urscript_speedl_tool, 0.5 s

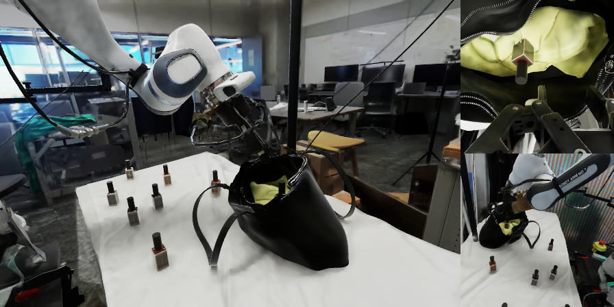R 77 200 564, 52 85 -2, 3 1 100, 47. Camera 389, -1 32 95, 100 5 0

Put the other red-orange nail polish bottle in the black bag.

speedl(in_tool([0.087, 0.115, -0.033, -0.17, 0.21, -0.39]), a=5)
rq_move(119)
